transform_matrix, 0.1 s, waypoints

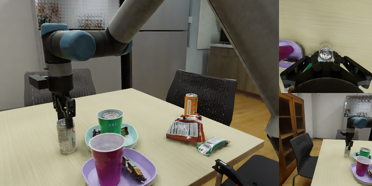R 650 168 107, 0 0 -100, 100 0 0, 54. Camera 17 401 389, 72 -63 -28, -66 -75 0
matrix: 0.001 1.000 0.000 0.650 1.000 -0.001 -0.004 0.168 -0.004 0.000 -1.000 0.107; gripper: 0.054

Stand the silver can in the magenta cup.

matrix: 0.000 1.000 0.002 0.612 1.000 0.000 -0.006 0.165 -0.006 0.002 -1.000 0.181; gripper: 0.014
